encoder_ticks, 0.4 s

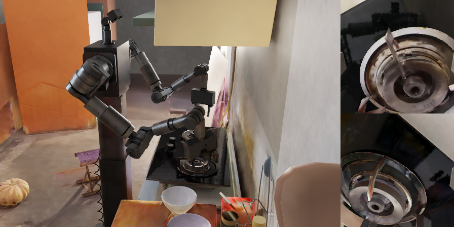R joints 138 -93 -60 -78 -9 122 31, 520 -352 192, 7 28 -96, -81 -54 -22, 80. L joints -122 -102 109 -92 -2 127 -88, 513 302 205, -1 -2 -100, 90 -43 0, 80. Camera 517 -1776 960, -10 93 -34, 99 10 0
3615,986,1368,1161,1948,3433,2405,80,656,888,3289,1002,2024,3489,1046,80

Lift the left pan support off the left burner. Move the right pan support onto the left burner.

3680,995,1411,1287,1927,3435,2462,80,649,887,3299,1019,2033,3477,969,80
